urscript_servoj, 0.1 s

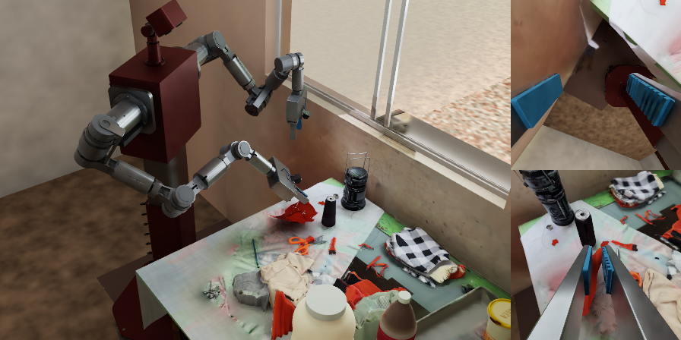R joints 147 -105 16 66 18 -66 -127, 503 33 152, 61 33 -72, 46 -89 -2, 12. L joints -121 -77 110 -117 -33 138 -39, 367 389 192, 1 -1 -100, 2 -100 1, 74. Camera 881 -1473 1324, -28 77 -56, 94 34 0
servoj([2.5577, -1.8287, 0.2715, 1.1538, 0.3141, -1.1592, -2.2240]) # right
rq_move(215) # right
servoj([-2.1185, -1.3446, 1.9219, -2.0393, -0.5744, 2.4081, -0.6746]) # left
rq_move(0) # left

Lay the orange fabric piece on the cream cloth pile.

servoj([2.6478, -1.7935, 0.3560, 1.3405, 0.3867, -1.3408, -2.2712]) # right
rq_move(255) # right
